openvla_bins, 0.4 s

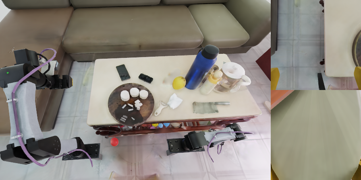R 632 435 1162, 33 14 93, 79 51 -35, 80. L -380 -33 641, -2 5 100, 100 -6 2, 93. Camera 1290, 0 -53 -85

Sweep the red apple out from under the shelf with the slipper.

117 133 121 127 136 127 107 128 128 128 128 128 128 255
